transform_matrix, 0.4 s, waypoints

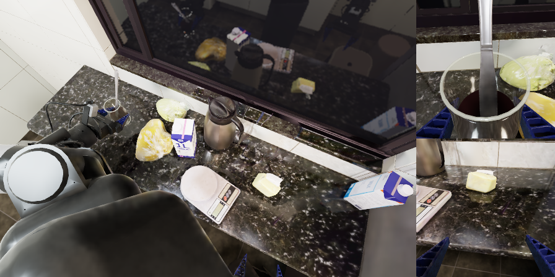R 234 -203 88, 75 56 -34, 60 -80 0, 103. L 123 549 135, 86 40 -32, 42 -91 0, 72. Camera 156 -17 837, 24 33 -91, 81 -59 0
right matrix: 0.268 0.599 0.755 0.234 0.206 -0.801 0.562 -0.203 0.941 0.005 -0.338 0.088; gripper: 0.103
left matrix: 0.296 0.419 0.859 0.123 0.134 -0.908 0.397 0.549 0.946 -0.002 -0.324 0.135; gripper: 0.072

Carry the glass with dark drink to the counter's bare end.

right matrix: 0.269 0.599 0.755 0.233 0.206 -0.801 0.562 -0.204 0.941 0.004 -0.339 0.088
left matrix: 0.265 0.583 0.768 0.113 0.177 -0.812 0.555 0.652 0.948 -0.011 -0.319 0.094; gripper: 0.031
